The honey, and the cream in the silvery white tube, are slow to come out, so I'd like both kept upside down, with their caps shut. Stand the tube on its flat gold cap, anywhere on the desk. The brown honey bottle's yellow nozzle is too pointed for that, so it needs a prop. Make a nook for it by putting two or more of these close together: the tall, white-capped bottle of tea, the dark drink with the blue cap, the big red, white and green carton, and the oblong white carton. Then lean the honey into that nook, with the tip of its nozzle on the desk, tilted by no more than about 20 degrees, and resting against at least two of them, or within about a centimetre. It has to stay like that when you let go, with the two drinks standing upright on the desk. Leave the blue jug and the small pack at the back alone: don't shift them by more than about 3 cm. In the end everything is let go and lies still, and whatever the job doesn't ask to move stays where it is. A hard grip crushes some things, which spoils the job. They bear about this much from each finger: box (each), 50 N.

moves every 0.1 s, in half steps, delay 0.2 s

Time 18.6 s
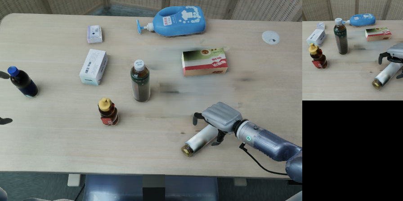C564 R546693316448576461439500579076e611593277 L410645322540582541490459591099e387572252

R498522501
R498524496
R499518498
R497514499
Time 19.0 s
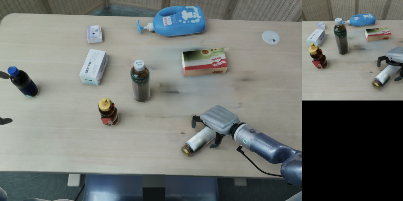C564 R546698316448576461439500579076e610597276 L410645322540582541490459591099e387572252

R497514499
R499514498
R499514498
R497512499
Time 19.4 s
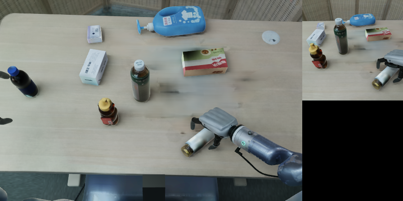C564 R546701316448576461439500579076e608600276 L410645322540582541490459591099e387572252

R498506501
hold
hold
hold
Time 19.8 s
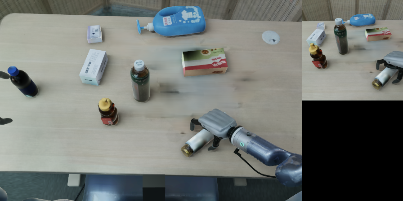C564 R546703316448576461439500579076e608602276 L410645322540582541490459591099e387572252

R500500500500500500460
R500500500500500500460
R500500500500500500460
R500500500500500500461
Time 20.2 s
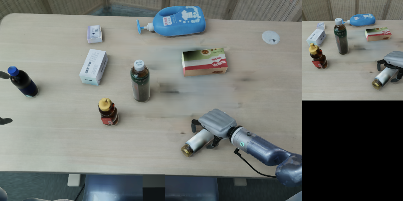C564 R546703316448576461439500579052e608602276 L410645322540582541490459591099e387572252

R500500500500500500462
R500500500500500500462
hold
R500486500
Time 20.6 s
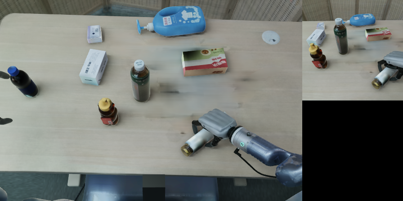C564 R546703316448576461439500579044e608601276 L410645322540582541490459591099e387572252

R500472500
R501462502
R500460504
R500460504
R503462505
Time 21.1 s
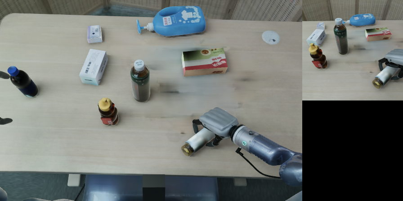C564 R546698315449576460439500579044e610597276 L410645322540582541490459591099e387572252

R502478504
R502492504
hold
hold
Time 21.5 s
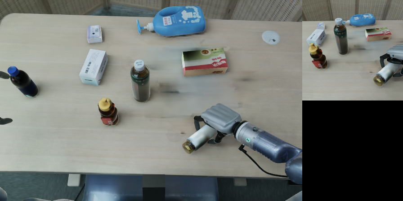C564 R546692315448576460439500579043e611593276 L410645322540582541490459591099e387572252

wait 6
R506496503508498494490
R513492507519496488490
R516488509524496485490
R519490510526496482490
R519490510526496482490
